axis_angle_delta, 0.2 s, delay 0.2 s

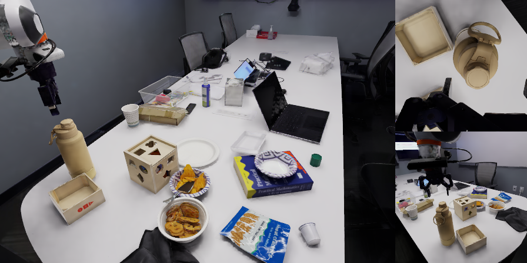R 474 340 305, 0 0 -100, 67 74 0, 87. Camera 35 -393 641, 76 37 -53, 41 -91 -4

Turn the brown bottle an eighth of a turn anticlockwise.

done
